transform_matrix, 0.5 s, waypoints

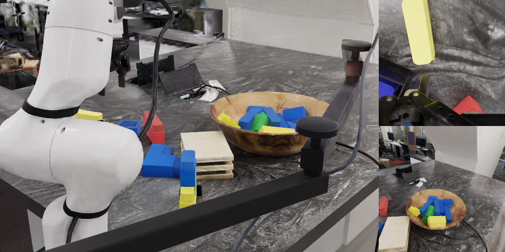R 530 385 114, 0 0 -100, 100 3 0, 88. Camera -504 -577 558, 77 51 -37, 55 -83 -1
matrix: -0.025 1.000 0.001 0.530 1.000 0.025 0.000 0.385 0.000 0.001 -1.000 0.114; gripper: 0.088

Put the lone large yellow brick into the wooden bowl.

matrix: -0.171 0.985 -0.002 0.471 0.985 0.171 0.003 0.428 0.003 -0.002 -1.000 0.087
